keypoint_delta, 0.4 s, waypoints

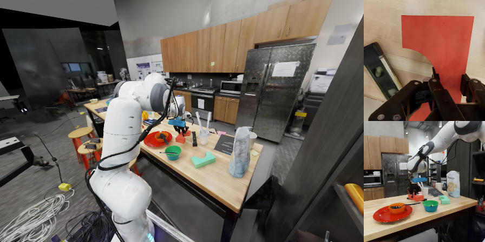R -33 541 863, 0 100 1, -90 -1 44, 31. Camera 614, -2 43 90, 100 6 0

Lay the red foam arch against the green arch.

R581478394463499501531499490
